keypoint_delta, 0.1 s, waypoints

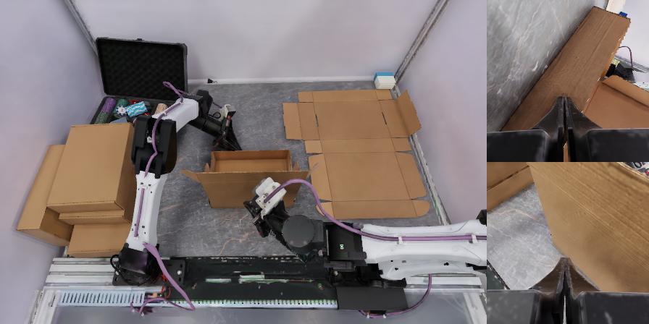R -9 631 239, -70 21 69, 70 -3 72, 0. L -40 807 508, 84 50 -21, 51 -86 3, 0. Camera 852, -3 87 49, 100 3 0

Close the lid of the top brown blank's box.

R502498501501496502502496502 L500500501501499499501499499
